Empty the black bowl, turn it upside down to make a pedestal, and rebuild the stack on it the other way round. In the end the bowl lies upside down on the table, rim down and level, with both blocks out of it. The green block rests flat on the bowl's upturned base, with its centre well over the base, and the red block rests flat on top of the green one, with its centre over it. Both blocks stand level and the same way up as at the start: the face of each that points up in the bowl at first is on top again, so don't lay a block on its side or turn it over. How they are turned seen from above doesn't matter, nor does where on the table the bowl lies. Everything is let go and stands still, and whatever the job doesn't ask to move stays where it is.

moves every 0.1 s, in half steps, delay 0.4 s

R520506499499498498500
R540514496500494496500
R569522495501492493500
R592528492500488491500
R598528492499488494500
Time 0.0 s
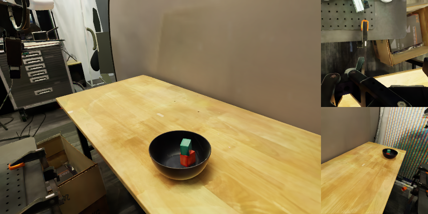C525 R403530377466594508449474582083e339437294

R605528491499488494494
R610528493498488492494
R613528493498486492495
R615528493498486492500
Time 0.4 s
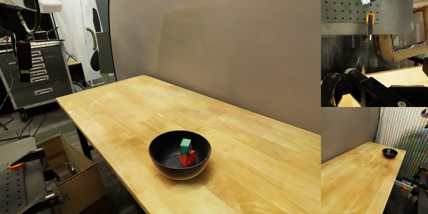C525 R411533376470595507445476580083e343434298

R616530492498486492500
R616530492497486490500
R618532491497486490495
R616532492497486490495
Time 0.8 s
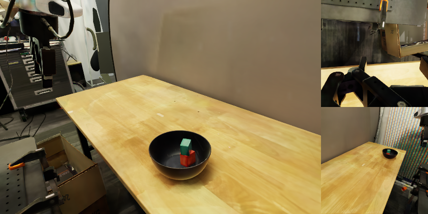C525 R426538375473596506439478576076e353429306

R616532492497486490500
R617532489499484489500
R617532489499484489500
R617532489499484489500
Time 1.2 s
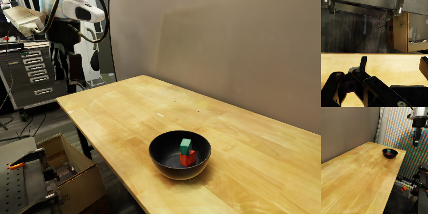C525 R438542375477597504435481573071e362426312

R619532488497486490495
R619532488497486490495
R619532488497486490500
R619534488497484490500
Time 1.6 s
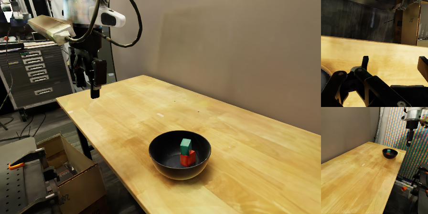C525 R452547373481598504429484569071e372425319

R619534488496484488500
R619534488496484488500
R620534490498484487494
R620534490499484489494
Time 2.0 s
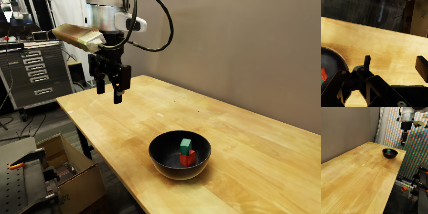C525 R466551372485599503425487565066e382426326

R619534488499486489500
R620534490499486489500
R619534493499486489500
R613530493499486489500
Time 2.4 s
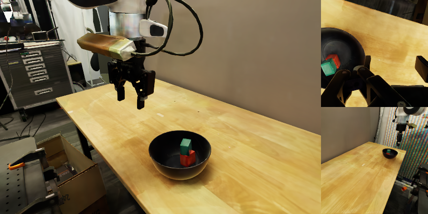C525 R480556371490599501420491560060e392428332

R590524498500490491500
R580520499501490493495
R571516499503492492495
R566512499504492494500
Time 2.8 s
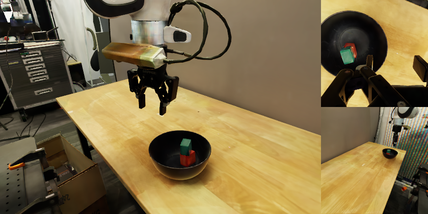C525 R494561369494600500416496555060e401432337

R560510499504494494500
R554508500504494494500
R548508503504496496500
R544506503504496496500
